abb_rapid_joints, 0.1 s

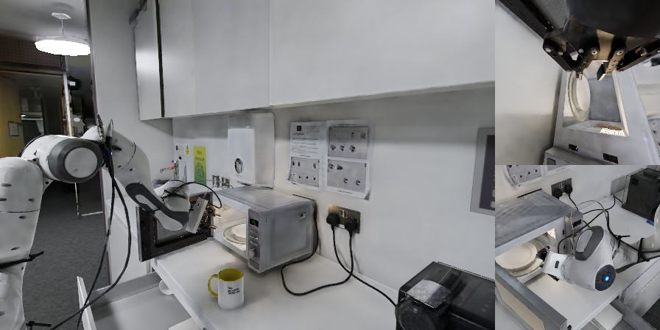R joints -14 14 17 -113 -121 161 37, 738 25 154, 86 -22 -46, 45 -11 89, 40. Camera -100 -763 561, 80 59 -13, 59 -81 0
MoveAbsJ [-14.1,14.5,16.7,-113.3,-121.1,160.7,36.9], vmax, fine, tool0;
g_MoveTo 40.1;

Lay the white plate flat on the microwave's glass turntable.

MoveAbsJ [-14.1,14.8,16.7,-112.7,-121.1,160.8,36.7], vmax, fine, tool0;
g_MoveTo 38.9;
